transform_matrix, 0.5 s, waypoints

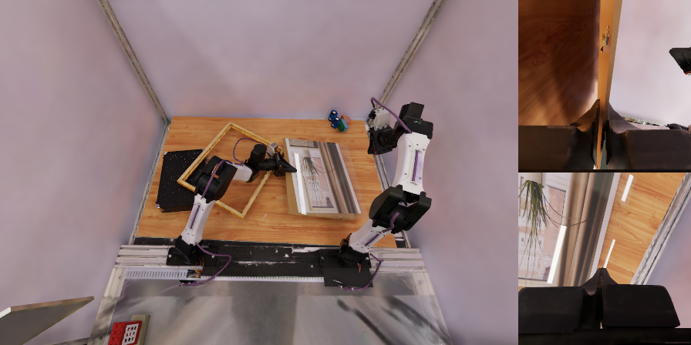R 364 -400 239, 53 20 -83, 33 -94 -1, 0. L 373 -121 73, 17 -96 -22, 8 -21 97, 6. Camera -167 14 959, 51 2 -86, 1 -100 -2
right matrix: 0.781 0.335 0.527 0.364 0.272 -0.942 0.195 -0.400 0.562 -0.010 -0.827 0.239; gripper: 0.000
left matrix: 0.983 0.078 0.169 0.373 0.182 -0.210 -0.961 -0.121 -0.040 0.974 -0.221 0.073; gripper: 0.006

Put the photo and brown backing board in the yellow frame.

right matrix: 0.781 0.335 0.527 0.364 0.272 -0.942 0.196 -0.400 0.562 -0.010 -0.827 0.239
left matrix: 0.964 0.019 0.265 0.394 0.265 -0.129 -0.955 -0.182 0.016 0.991 -0.130 0.074; gripper: 0.000
